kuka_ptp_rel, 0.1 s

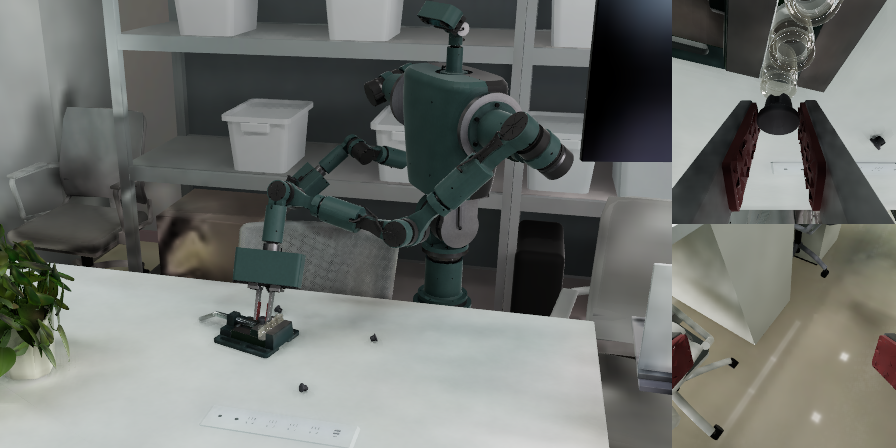R joints 69 -85 72 131 -20 -62 -158, 322 -429 111, 78 -3 -63, -4 -100 -1, 86. L joints -128 -112 136 -57 12 104 79, 560 211 84, 26 37 -89, -83 56 -1, 17. Camera 947 1738 870, -32 -88 -34, -94 34 0

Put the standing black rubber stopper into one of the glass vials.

L: PTP_REL {A1 -0.04, A2 -0.03, A3 -0.01, A4 0.12, A5 -0.01, A6 -0.06, A7 -0.02}
L: GRIP(0.0)
